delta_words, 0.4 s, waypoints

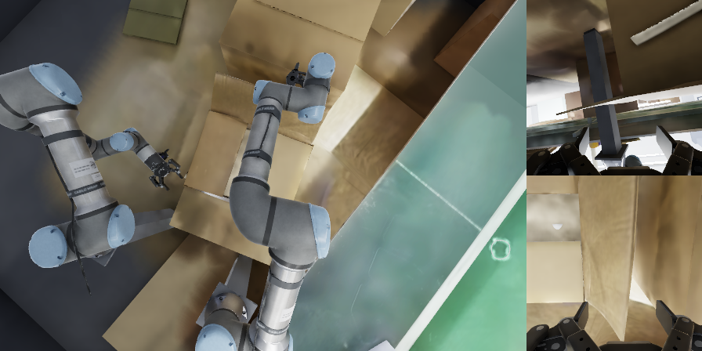R 180 1013 386, 3 100 2, 34 -3 94, 87. L -421 1207 55, 64 22 -73, 77 -17 62, 88. Camera 952, 0 100 8, 100 0 0

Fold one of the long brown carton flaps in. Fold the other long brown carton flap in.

R right 0 open 1 L left 55 down 78 near 91 tipnear 28 ccw 8 tipright 8 open 1
